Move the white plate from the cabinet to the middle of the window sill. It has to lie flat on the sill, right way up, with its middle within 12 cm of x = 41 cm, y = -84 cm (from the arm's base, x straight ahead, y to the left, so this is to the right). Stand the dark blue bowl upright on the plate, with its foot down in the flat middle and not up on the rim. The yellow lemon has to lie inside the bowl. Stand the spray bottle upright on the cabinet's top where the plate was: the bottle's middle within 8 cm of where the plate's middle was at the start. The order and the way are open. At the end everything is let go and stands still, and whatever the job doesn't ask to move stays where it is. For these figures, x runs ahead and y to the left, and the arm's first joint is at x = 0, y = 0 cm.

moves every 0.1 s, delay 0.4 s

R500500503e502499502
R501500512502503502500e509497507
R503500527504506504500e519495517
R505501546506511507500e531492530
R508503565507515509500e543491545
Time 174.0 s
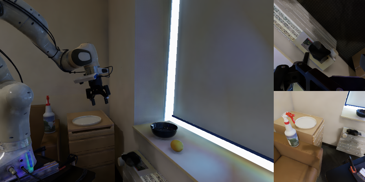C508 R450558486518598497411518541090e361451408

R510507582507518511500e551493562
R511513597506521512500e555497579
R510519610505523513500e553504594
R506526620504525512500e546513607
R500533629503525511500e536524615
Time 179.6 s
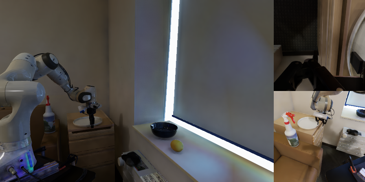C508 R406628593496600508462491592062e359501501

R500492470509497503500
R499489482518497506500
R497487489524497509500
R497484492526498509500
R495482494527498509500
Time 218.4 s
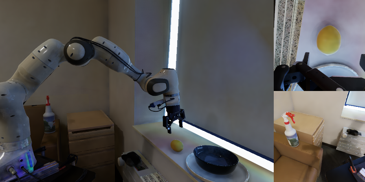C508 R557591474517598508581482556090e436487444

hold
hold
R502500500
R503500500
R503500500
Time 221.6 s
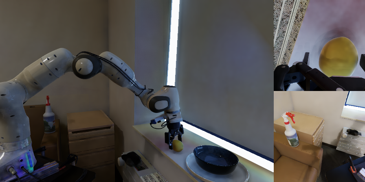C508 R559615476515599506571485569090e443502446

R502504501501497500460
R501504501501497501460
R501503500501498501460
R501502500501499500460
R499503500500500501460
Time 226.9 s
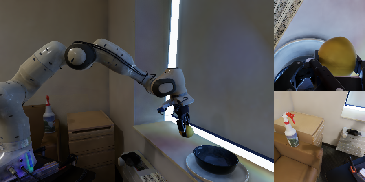C508 R570589459527596503547484587059e440492438

R519500463493474489490
R520504464493475489490
R522507466493476490490
R525516473494479491490
R529522480495482491490
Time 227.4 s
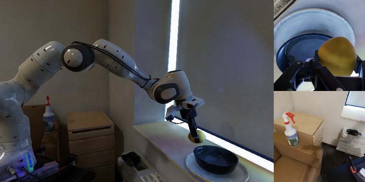C508 R578589444536593503523488596059e442493432

R532530491497487493490
R533535499498490494490
R532535503499493495490
R532533505500495495490
R528525503500496496490
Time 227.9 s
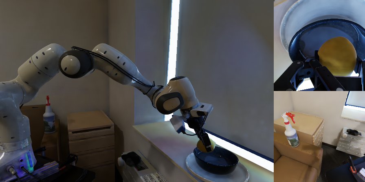C508 R584595432542590506500494600059e445500424

R523518502499497497490
R517508501499497498490
R512501500499497498490
R508497499499497498514
R505496498499497499511
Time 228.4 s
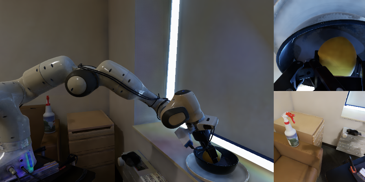C508 R591608433545589507496494600059e450516424

R504497498499497500511
R503497499499497500505
R495488498499497500500
R488479497
R477464495
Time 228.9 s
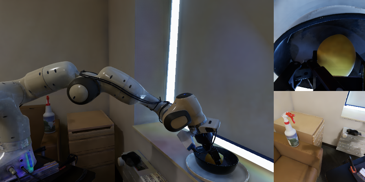C508 R594609433546588507495494600067e451522425

R467450495
R454439495500499503500
R442434494500499505500
R446452496500499505500
R439458495499500507500
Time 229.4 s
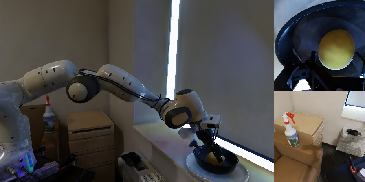C508 R595604432547588507493495600070e450518424

R433462494499500509500
R427460493499500511500
R424454491499500512500
R437465493499501510500
R436465493500501509500
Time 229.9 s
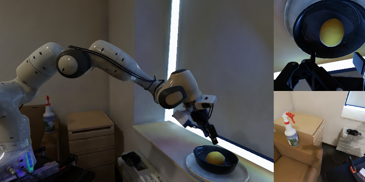C508 R585582430545589507492496600070e442493421

R435465494500501510500
R431461493500501511500
R429455492500501511500
R442466494501501508500
R456481497501501505500
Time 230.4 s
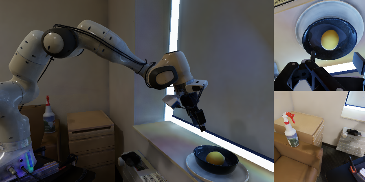C508 R571568428537593505492497600070e432478420

R469496499501501503500
R477506500
R481508500
R483505499
R485502499
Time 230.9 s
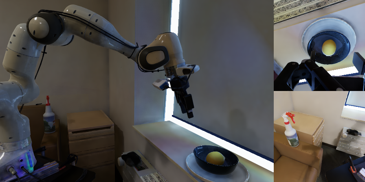C508 R557554426529596503493499600070e421467421

R488501499
R492502500
R497503501
R501504501
R503503501
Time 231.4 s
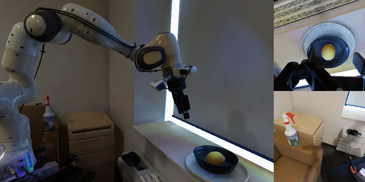C508 R552554425526596504494497600070e419465421

R504502500
R504500500
R504500500
R504500500
R503500500
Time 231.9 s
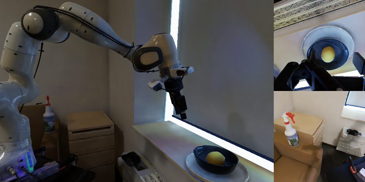C508 R551555425527596504494497600070e417464421

R503500500
R503500500
R503500500
R503500500
R503500500
R503500500
R503501500
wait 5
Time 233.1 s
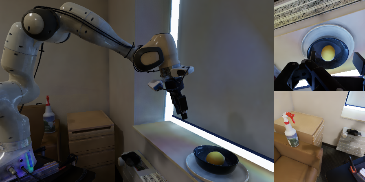C508 R552555425527596504494497600070e417464421

R498499500
R497501504501500501500e499499501
R493506515503499502500e500499503
R488514534505499505500e501500507
R479523555508499508500e502501513
R468532578511499512500e503501519
R456539596513500516500e503501525
R442543610514501519500e502501530
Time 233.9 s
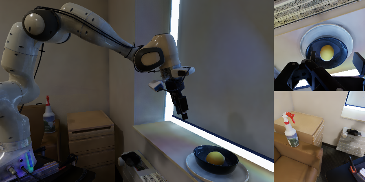C508 R552556427527596506493495600070e418465421

R429545619515502523500e500501535
R443533582510502517500e498500526
R433532585509503519500e496500529
R418532593510503523500e494500532
R394535614512503530500e492501540
